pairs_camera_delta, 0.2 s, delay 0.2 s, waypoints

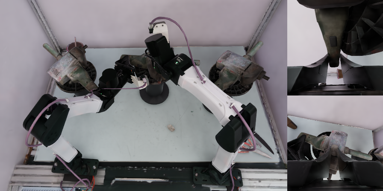R 68 -162 855, -1 -52 86, 98 -16 -8, 24. L -69 -156 955, 53 -70 48, 15 63 76, 39. Camera 967, -4 -52 -85

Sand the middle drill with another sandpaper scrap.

R: position x=+5 y=-11 z=+28 rotation rx=-2.3 ry=+4.4 rz=-1.0 grip=-24 | L: position x=+0 y=+0 z=-1 rotation rx=+0.2 ry=+0.1 rz=-0.3 grip=-39
